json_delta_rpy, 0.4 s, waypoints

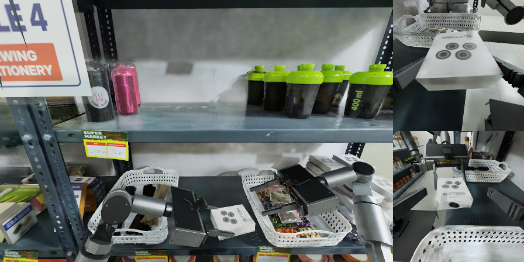R 549 -189 144, -4 95 -31, 100 4 1, 92. L 523 -78 90, 19 -88 -43, -98 -22 0, 87. Base. Camera 129 0 516, 94 0 -33, 0 -100 -1

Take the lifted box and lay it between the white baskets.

{"right": {"position": {"x": 0.1, "y": 0.0, "z": -0.1}, "rotation": {"roll": 0.1, "pitch": 0.0, "yaw": 0.0}}, "left": {"position": {"x": -2.1, "y": 8.0, "z": -36.9}, "rotation": {"roll": 5.7, "pitch": -0.8, "yaw": 14.4}, "grip": 0.51}}
